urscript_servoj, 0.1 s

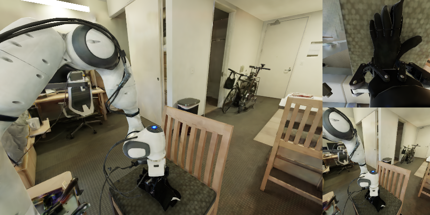R joints 12 42 -6 -134 45 174 48, 449 -25 47, 0 0 -100, 99 11 -1, 73. Camera 162 -405 658, 61 71 -34, 75 -66 -3
servoj([0.2158, 0.7400, -0.1125, -2.3303, 0.7895, 3.0406, 0.8379])
rq_move(42)

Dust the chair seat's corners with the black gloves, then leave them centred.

servoj([0.2347, 0.7366, -0.1270, -2.3336, 0.7909, 3.0387, 0.8521])
rq_move(1)
